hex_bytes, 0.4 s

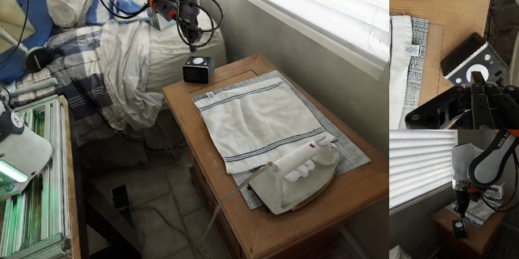R -66 422 762, -2 100 1, -49 -2 87, 0. Camera 557, -10 73 67, 99 14 0

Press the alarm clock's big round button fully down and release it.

7BA843899800800800FFF
